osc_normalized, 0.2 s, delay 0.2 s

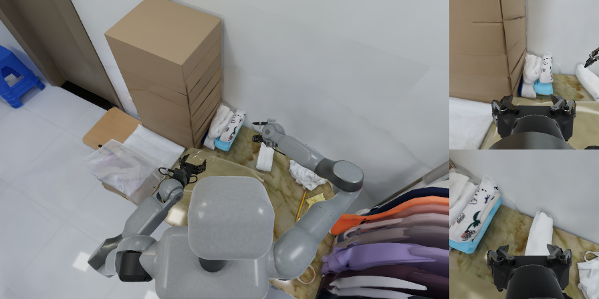R 651 -253 143, 43 -1 -90, -4 -100 -1, 89. L 516 96 195, 84 -28 -47, -32 -95 0, 89. Camera -103 -16 1359, 50 -2 -87, 0 -100 2

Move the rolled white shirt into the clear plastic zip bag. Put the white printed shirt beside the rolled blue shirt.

[0.001, -0.086, -0.070, 0.022, 0.075, -0.115, -1.00, 0.142, -0.112, -0.005, 0.031, 0.059, -0.045, -1.00]
